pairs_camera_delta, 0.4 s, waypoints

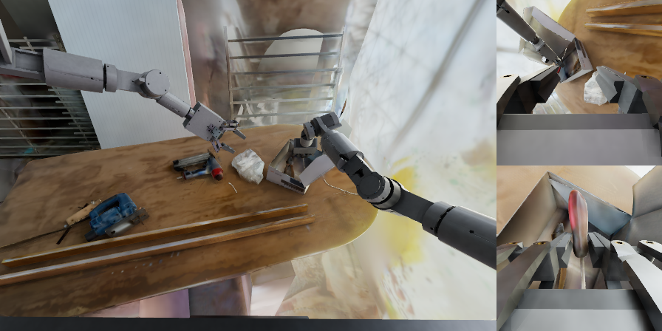R 265 -51 1051, 18 19 96, 98 2 -19, 23. L -41 -83 804, 68 38 63, -62 76 21, 55. Base. Camera 826, 0 -70 -72

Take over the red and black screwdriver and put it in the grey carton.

R: position x=+0 y=+17 z=+17 rotation rx=+0.6 ry=+0.2 rz=+0.4 grip=-23 | L: position x=+0 y=-1 z=+0 rotation rx=-0.3 ry=+0.1 rz=+0.1 grip=+1
